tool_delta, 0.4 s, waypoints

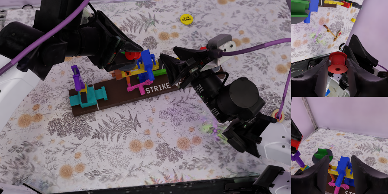R 57 532 360, -56 -18 81, 79 19 59, 39. L -36 507 345, 59 66 47, 53 -75 39, 28. Camera 813, -1 91 42, 100 1 0

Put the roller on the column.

R500442516502522530501 L539521514468504479472
